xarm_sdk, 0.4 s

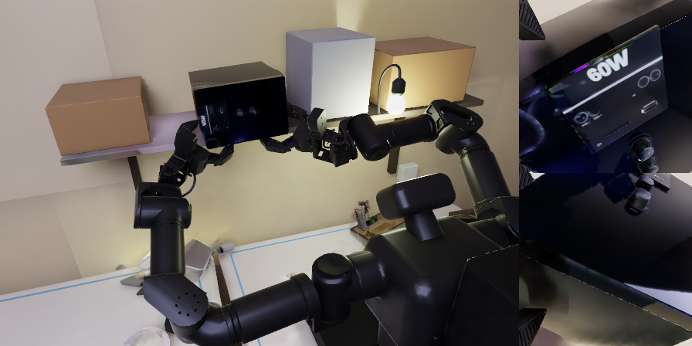R 491 223 661, 77 63 11, 53 -72 45, 108. L 500 368 657, 76 -62 18, -51 -74 -43, 108. Camera -503 522 1060, 84 -23 -48, -29 -96 -4
right.set_servo_cartesian([491.0, 223.0, 661.3, 76.2, -62.3, 141.9])
right.set_gripper_position(850)
left.set_servo_cartesian([500.2, 368.2, 656.8, -67.7, -62.3, -149.3])
left.set_gripper_position(850)

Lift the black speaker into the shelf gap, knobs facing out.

right.set_servo_cartesian([485.8, 218.4, 653.5, 76.8, -60.4, 140.8])
left.set_servo_cartesian([494.2, 371.6, 652.1, -72.5, -60.3, -145.0])
